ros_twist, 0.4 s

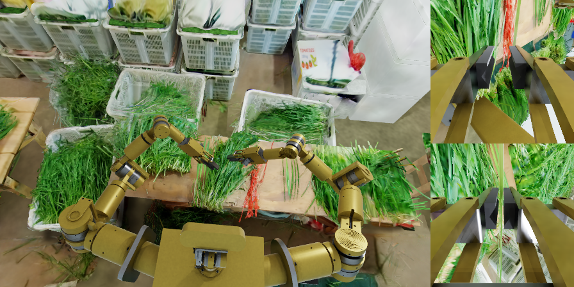R 503 -62 194, 24 63 -74, 29 68 68, 6. L 434 22 218, -17 -66 -74, -17 -71 68, 18. Camera -128 2 1420, 50 2 -86, 8 -100 3

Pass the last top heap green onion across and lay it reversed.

right_twist: {linear: {x: 0.058, y: -0.281, z: 0.001}, angular: {x: -0.37, y: 0.32, z: -1.53}}
right_gripper: {position: 0.001}
left_twist: {linear: {x: -0.029, y: 0.133, z: 0.036}, angular: {x: 0.51, y: -0.05, z: 0.17}}
left_gripper: {position: 0.019}
